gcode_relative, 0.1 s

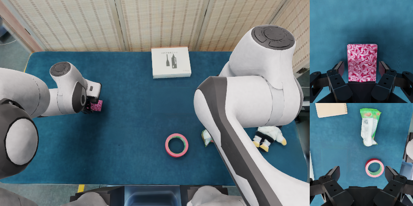R 328 -252 302, -2 0 -100, -100 -2 2, 85. L 475 265 24, 0 0 -100, -99 15 1, 68. Camera 127 -46 882, 36 0 -93, -5 -100 -2

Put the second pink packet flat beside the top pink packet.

T2 G91 G1 X0.0 Y0.0 Z0.0 A0.0 B0.0 C0.0 S27.8
